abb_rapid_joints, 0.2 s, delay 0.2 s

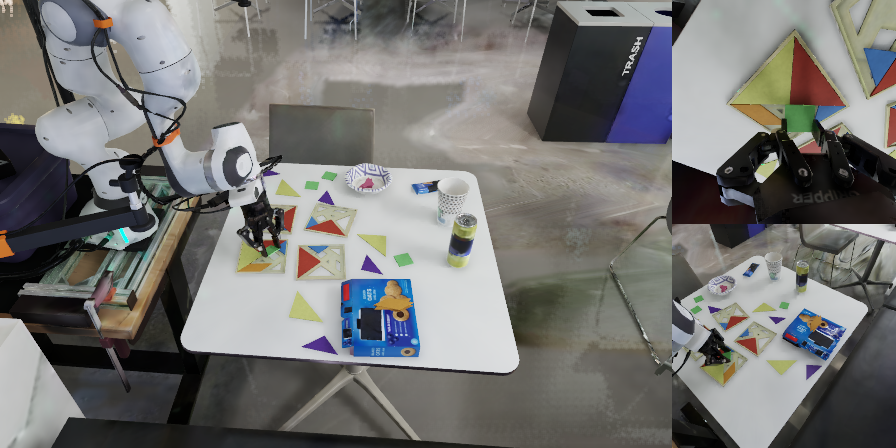R joints -37 13 21 -152 -102 169 123, 400 -63 33, 25 -21 -95, 65 76 1, 41. Camera 650 -979 920, -6 76 -65, 100 8 0
MoveAbsJ [-37.4,13.0,20.6,-151.8,-102.2,168.6,122.9], vmax, fine, tool0;
g_MoveTo 40.9;

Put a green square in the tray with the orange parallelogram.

MoveAbsJ [-35.8,15.0,19.3,-149.8,-103.8,167.8,123.9], vmax, fine, tool0;
g_MoveTo 38.8;
